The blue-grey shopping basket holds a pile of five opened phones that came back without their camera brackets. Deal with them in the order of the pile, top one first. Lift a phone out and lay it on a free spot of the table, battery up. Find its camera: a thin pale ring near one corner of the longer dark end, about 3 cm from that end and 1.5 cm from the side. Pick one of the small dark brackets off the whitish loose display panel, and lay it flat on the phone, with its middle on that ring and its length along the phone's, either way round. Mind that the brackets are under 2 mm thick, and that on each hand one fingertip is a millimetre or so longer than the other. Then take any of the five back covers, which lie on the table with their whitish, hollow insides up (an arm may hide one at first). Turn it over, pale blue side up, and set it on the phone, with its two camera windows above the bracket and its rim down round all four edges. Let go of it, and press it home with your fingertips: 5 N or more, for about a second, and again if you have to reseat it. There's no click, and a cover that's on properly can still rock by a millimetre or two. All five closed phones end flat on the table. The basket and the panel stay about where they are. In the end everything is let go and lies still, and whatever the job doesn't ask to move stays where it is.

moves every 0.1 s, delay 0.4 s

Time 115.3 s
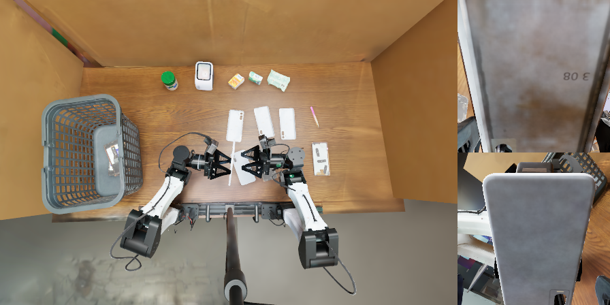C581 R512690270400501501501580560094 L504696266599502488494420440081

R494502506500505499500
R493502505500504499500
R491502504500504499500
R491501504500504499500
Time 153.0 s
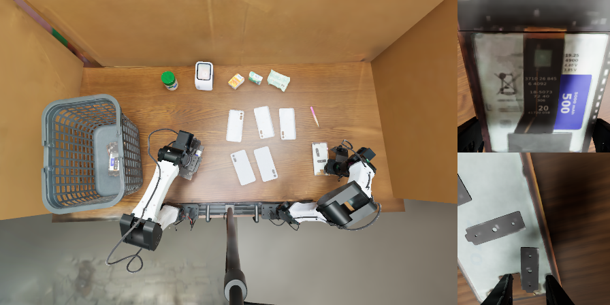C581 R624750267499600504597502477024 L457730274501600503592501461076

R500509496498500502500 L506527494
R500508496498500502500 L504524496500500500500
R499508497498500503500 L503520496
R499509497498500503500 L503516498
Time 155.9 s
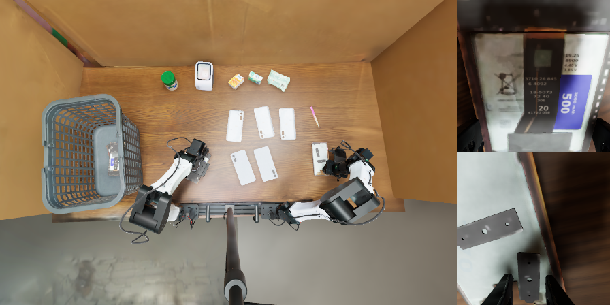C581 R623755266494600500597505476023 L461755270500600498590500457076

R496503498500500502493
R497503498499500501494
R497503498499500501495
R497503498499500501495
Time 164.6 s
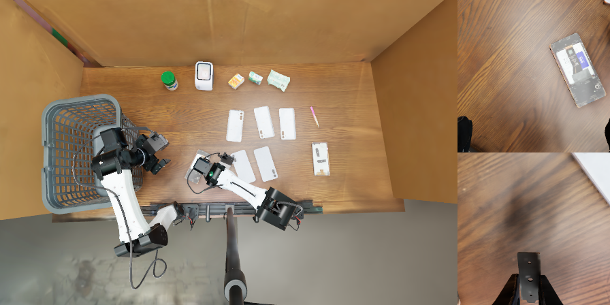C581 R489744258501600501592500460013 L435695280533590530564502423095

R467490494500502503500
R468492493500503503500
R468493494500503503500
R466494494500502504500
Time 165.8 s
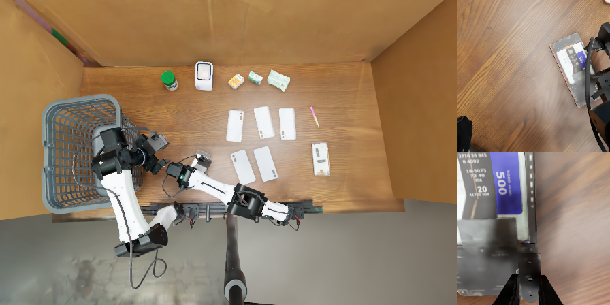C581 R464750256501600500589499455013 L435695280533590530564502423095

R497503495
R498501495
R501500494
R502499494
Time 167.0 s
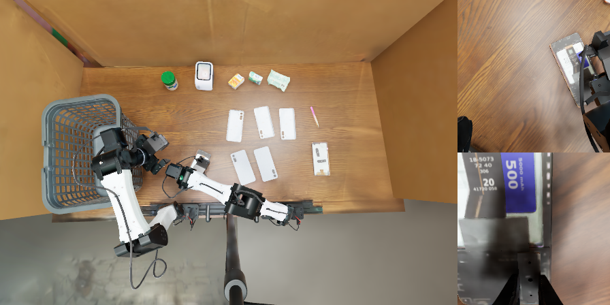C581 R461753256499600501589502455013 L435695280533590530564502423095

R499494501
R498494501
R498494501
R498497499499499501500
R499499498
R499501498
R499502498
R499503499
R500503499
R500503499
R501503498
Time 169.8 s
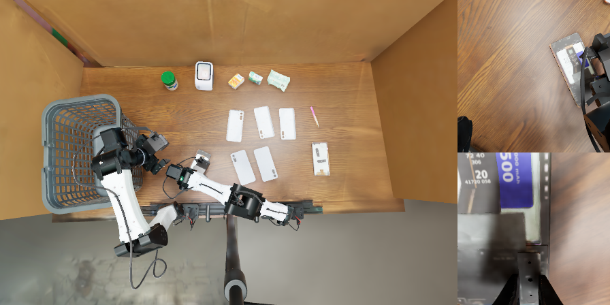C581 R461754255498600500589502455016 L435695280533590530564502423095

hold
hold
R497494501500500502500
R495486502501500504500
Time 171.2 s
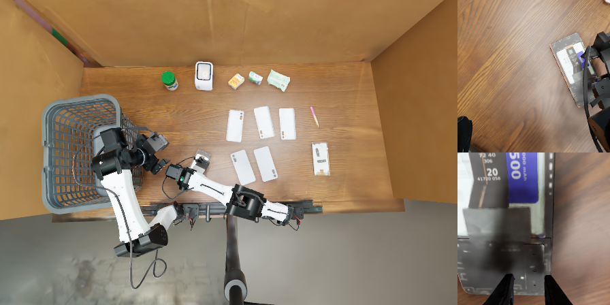C581 R460752255496600501589504455022 L435695280533590530564502423095

R498496501
hold
hold
R507493511500499499540
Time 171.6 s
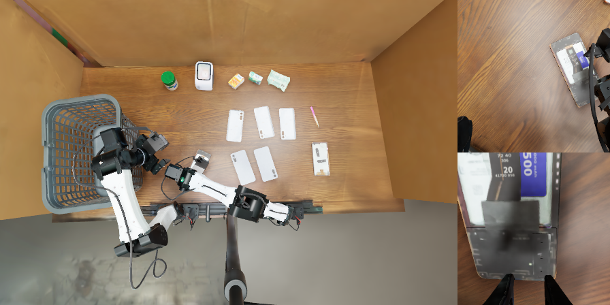C581 R459748255492600503589508456022 L435695280533590530564502423095

R514485521500497499540
R519486531500494500540
R522489540500493501534
R525494540500492500522
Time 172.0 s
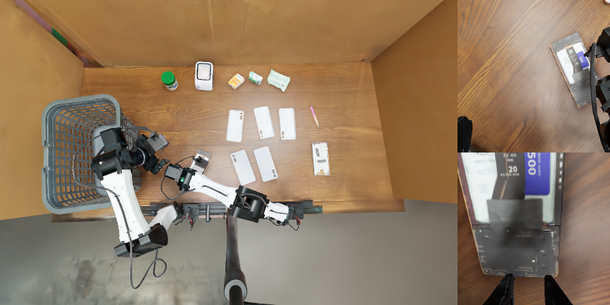C581 R459747255492600503589508456032 L435695280533590530564502423095

R520500527500492499506
R521501525499491498500
R524502527499491498500
R527501533499491498500
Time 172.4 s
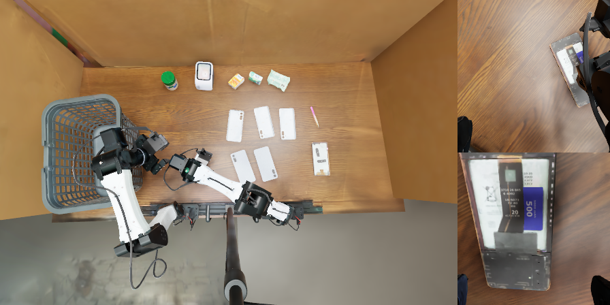C581 R465743265492600502590508458091 L435695280533590530564502423095

R522501527499492498500
R521501526499491499500
R520501530500491499500
R523501534499490499500
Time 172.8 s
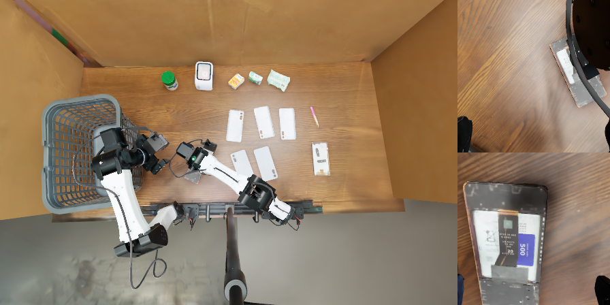C581 R472742274494600502593506463093 L435695280533590530564502423095

R520503529499492499500
R520508528499492498500
R522512528498491497500
R525513533497490496500
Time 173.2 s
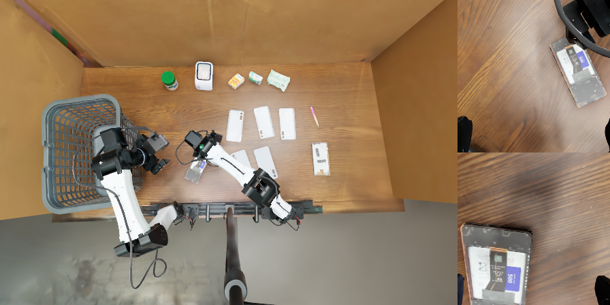C581 R479741283495600501595506469093 L435695280533590530564502423095

R522517526497492496500
R522519526497492496500
R523518527497491496500
R526517533497491495500
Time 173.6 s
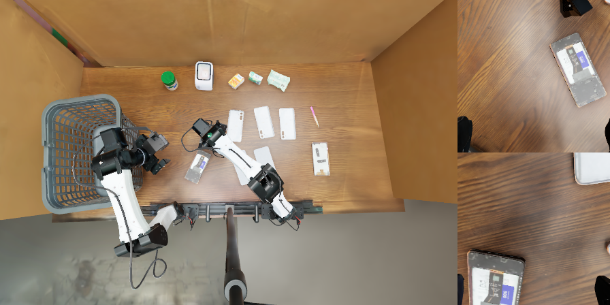C581 R485737294494600503596507474093 L435695280533590530564502423095

R524518527497493496500
R523519528497492496500
R523518526497492495500
R523519528497492496500
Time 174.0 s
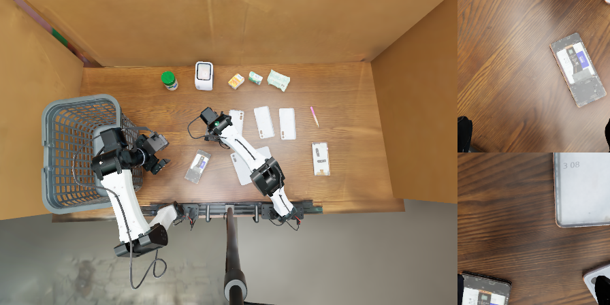C581 R492737303495600502598506480093 L435695280533590530564502423095

R523519525497493496500
R518520518497494496500
R514522514497494496500
R512525511497495496500
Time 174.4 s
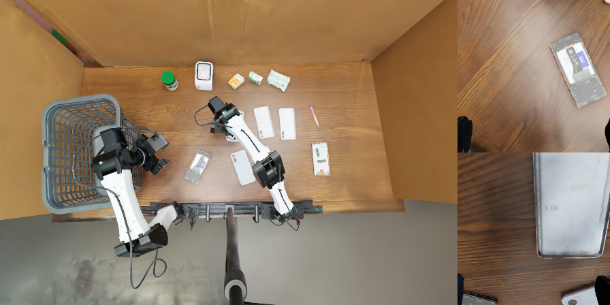C581 R498737312496600502599504485093 L435695280533590530564502423095

R513527510497496496500
R514527508496498496500
R513525508496498496500
R512524508497498496500
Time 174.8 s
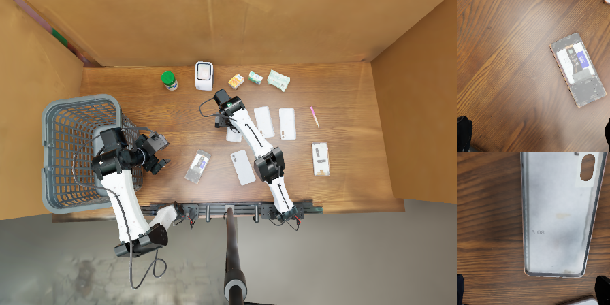C581 R502737318496600502599504490093 L435695280533590530564502423095

R512525508497498496500
R512525506497498496500
R511523504496499496500
R510522502496499496500
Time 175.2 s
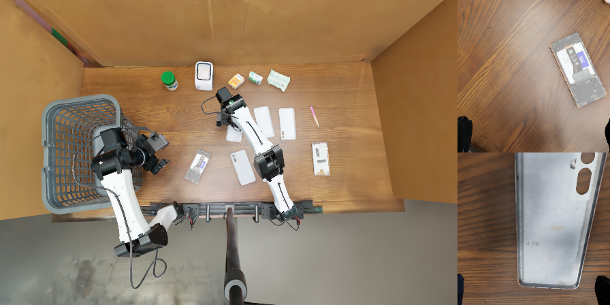C581 R504739321496600502600504492093 L435695280533590530564502423095

R508521502497499496500
R508521501497499496500
R509521501496500496500
R508518500497500497500
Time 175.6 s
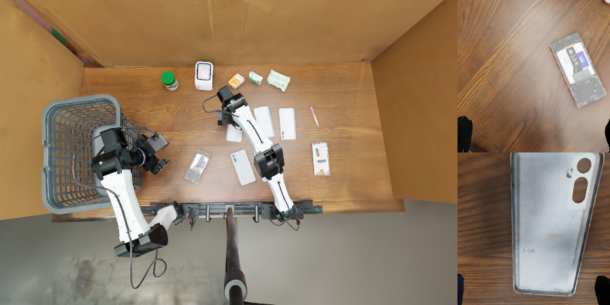C581 R505740322497600502600503493093 L435695280533590530564502423095

R505511501
R502503500
R500502499
R500502499
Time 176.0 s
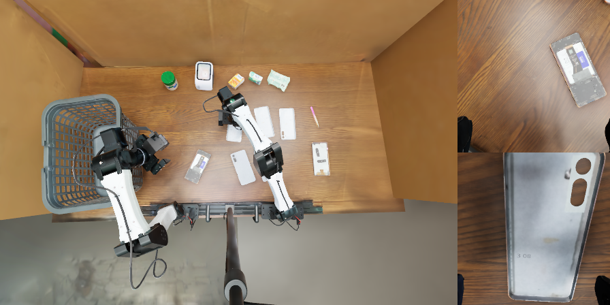C581 R506744322499600499600501494093 L435695280533590530564502423095

R500502499
R500502499
R500502498
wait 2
R499497501
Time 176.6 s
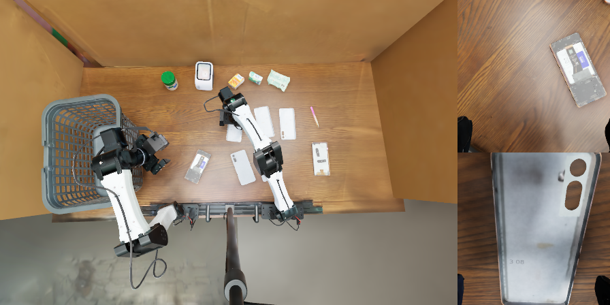C581 R507745323500600499600500494093 L435695280533590530564502423095

R499497501
R501501504500501500500
R502503506500502500500
R503506509
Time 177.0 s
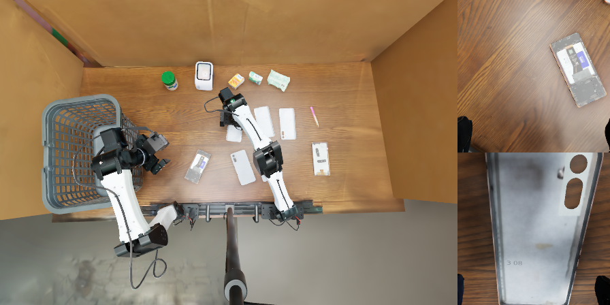C581 R507746322501600498600499494093 L435695280533590530564502423095

R503506508
R503506508500503500500
R502506508500503500500
R502506509501503501500
R503507509500503500500
R503506508500503500500
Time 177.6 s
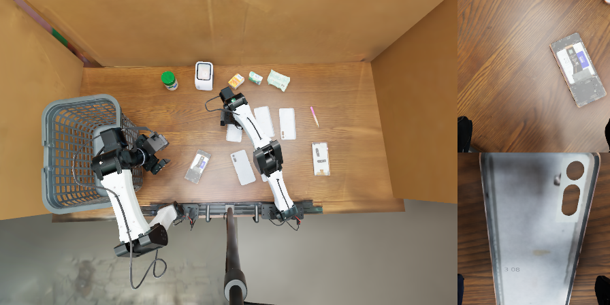C581 R508747323501600498600499493093 L435695280533590530564502423095

R502506506
R501503503
R500501503
R500501503
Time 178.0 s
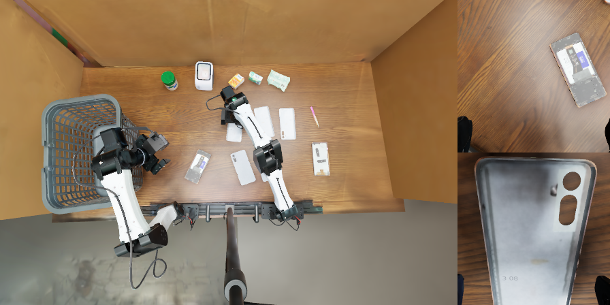C581 R509749325500600498600500492093 L435695280533590530564502423095

R500501503
R501501502
R501501501
hold
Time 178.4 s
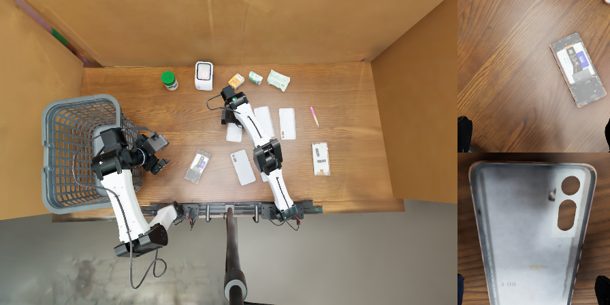C581 R509750326500600498600499491093 L435695280533590530564502423095

hold
hold
hold
R500504500
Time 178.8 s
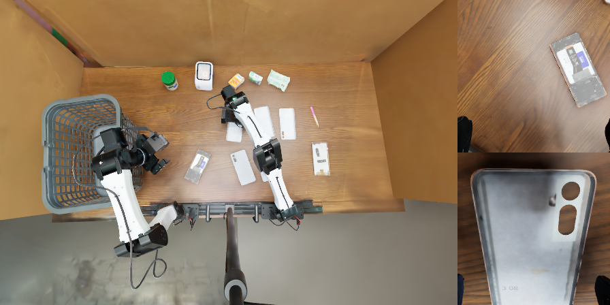C581 R509750326500600499599500490093 L435695280533590530564502423095

R500507499
R501510498
R502513498
R503513495
R503513495
R503514495499501499500
R502512496
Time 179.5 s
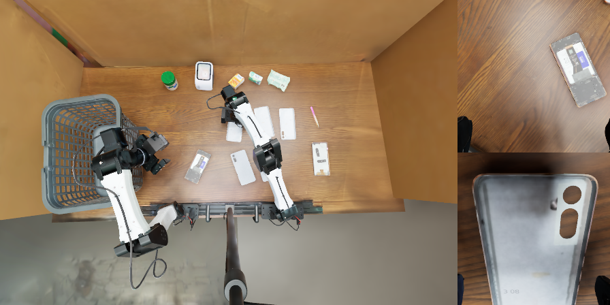C581 R509751327500600499599500490093 L435695280533590530564502423095

R502508495
R502504496
R502503496
R501502497
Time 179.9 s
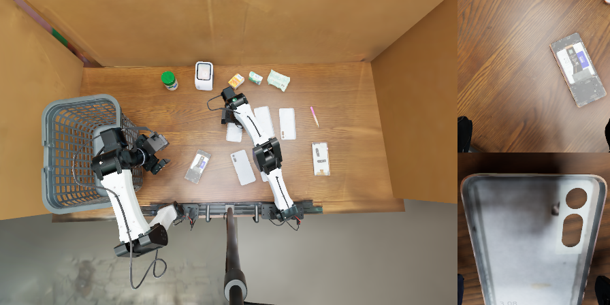C581 R509754327500600499599500489093 L435695280533590530564502423095

R501502497
R501500498
R500499498
R500498499
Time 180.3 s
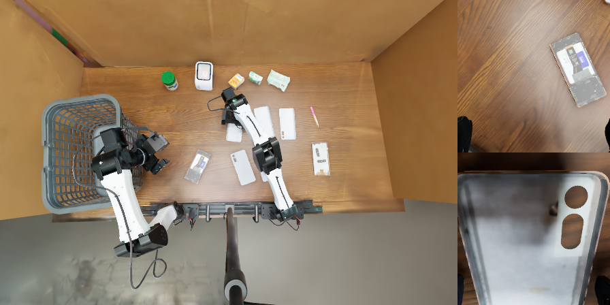C581 R509755326500600499599499489094 L435695280533590530564502423095

R500498499
R500498499
R500498499
R500498499
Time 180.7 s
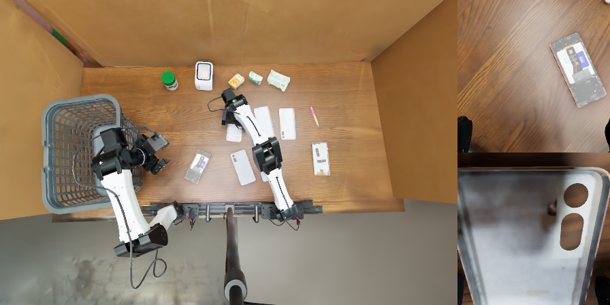C581 R509756326501600498599499489094 L435695280533590530564502423095

hold
hold
hold
R500498499500500500495
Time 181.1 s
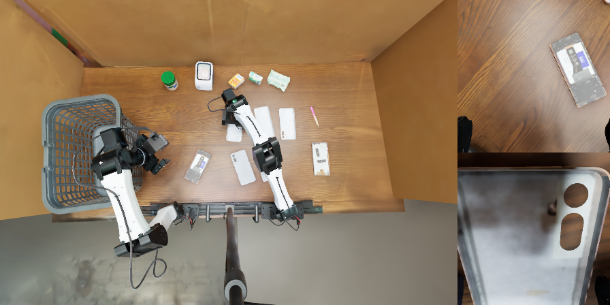C581 R509756326501600498599499488094 L435695280533590530564502423095

R500498500500500500495
R500498500500499500492
R500498500500499501492
R499499501500500501492
R499498500500500501492
R499499501500500501492
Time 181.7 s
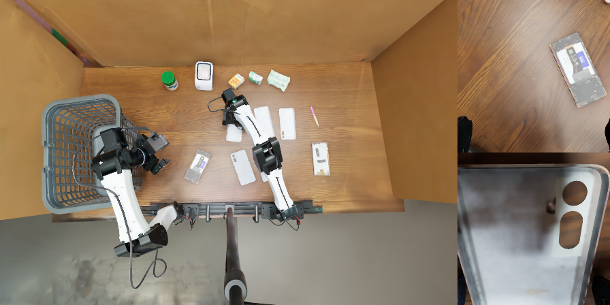C581 R510756326501600498599499488088 L435695280533590530564502423095

R499499501500500501495
R499498501500500501495
R499499501500500501506
R499499501
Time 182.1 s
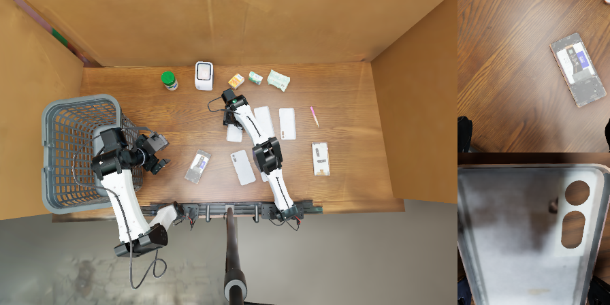C581 R510756326501600498599499488081 L435695280533590530564502423095

R499499501
hold
hold
hold
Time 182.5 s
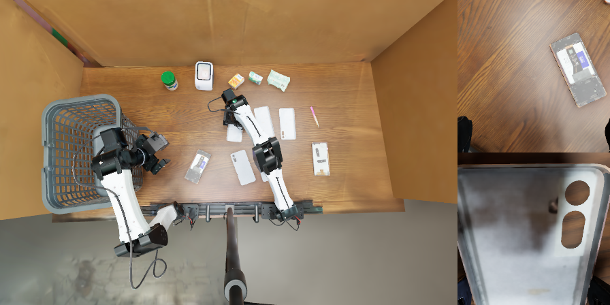C581 R510756326501600498599499488081 L435695280533590530564502423095

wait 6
R499490503502500501500 L502500500499499499500
R497481505504500502500 L503500500499498499500
R497472505504500502500 L507500500498494496500
R496465505505499502500 L512500499498491494500
R495458504508497502500 L517500498497489491500
R495455502510494503500 L523499497496487488500
R496461495513489503500 L525497497496486486500
R496473487515485502500 L526497497496486485500
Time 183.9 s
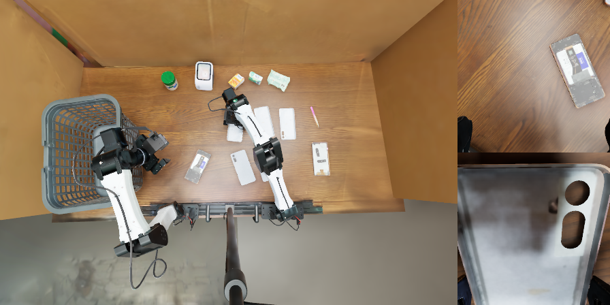C581 R510753325501600498599499488081 L435695280533590530567500426095

R498484482515483501500 L527497497496487484500
R498490478515481499500 L527497497496487484500
R498491478516480498500 L527496497495488483500
R498490479516480498500 L527496496495489482500
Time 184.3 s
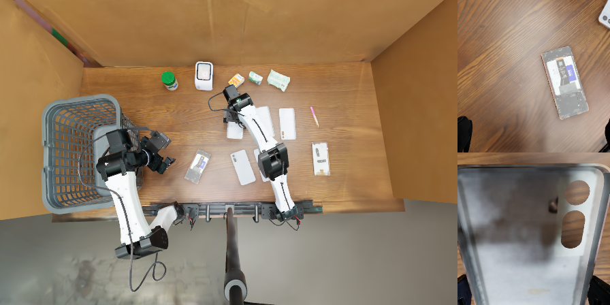C581 R510740327495599510600506494081 L440696280537588530575491435095

R498489480517481498500 L528496497494490482500
R498490480517481498500 L528496496494490482500
R498491479517481498500 L528496496494491481500
R498492479517480498500 L528496495493492481500
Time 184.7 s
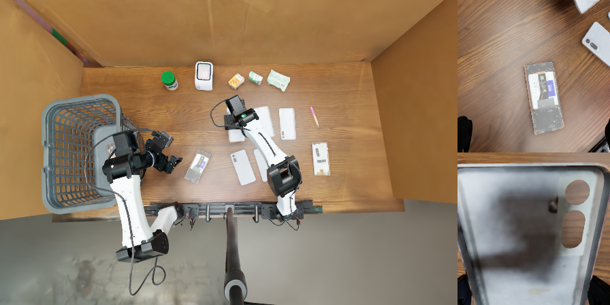C581 R509735321487595528599509513081 L446696279545584532581478445095

R498492479517480498500 L528495495493493480500
R497492479517480498500 L528495495493494480500
R496493478516480499500 L528494495492495480500
R495493478516480499500 L528494494492496480500
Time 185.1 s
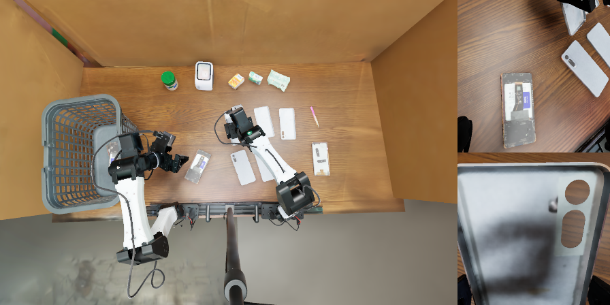C581 R508730316478587544594507533081 L453697279554578532581462455095

R493494477516479499500 L528494494491496480500
R492494476516479499500 L527494494490497480500
R492495476516478500500 L527494494490498480500
R492495476516478500500 L527494494490498480500
